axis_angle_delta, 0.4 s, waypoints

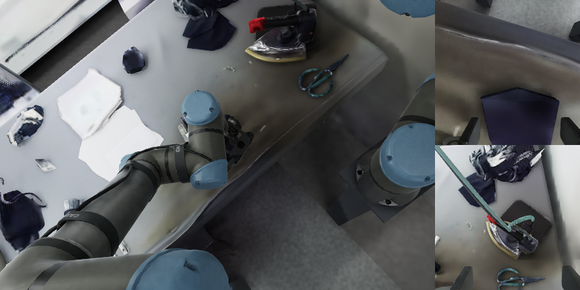R 374 -373 428, 48 -2 -88, -2 -100 2, 88. L 320 -31 13, -1 0 -100, -35 94 0, 81. Camera -1 -1 864, 39 -2 -92, -56 -80 -22

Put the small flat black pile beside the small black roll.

right gripper: 8.8
left position: 0.0 0.0 -0.2; rotation: -0.03 -0.18 -0.98 0.3; gripper: 4.2
